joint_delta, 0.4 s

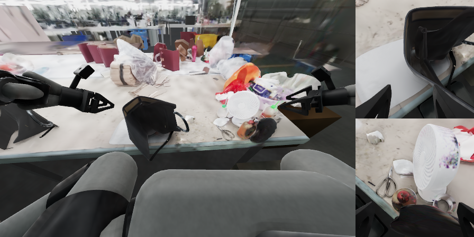R joints 28 63 74 -127 39 53 -80, 429 -393 261, 58 54 -61, 68 -74 0, 89. L joints 32 68 88 -137 70 81 -53, 393 337 272, 58 -44 -69, -48 -86 14, 45. Torso joints 568. Base. Camera 63 61 532, 70 1 -71, 1 -100 0

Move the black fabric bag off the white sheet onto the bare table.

R500500500500500500500499 L500500500500500500500499 B519496497
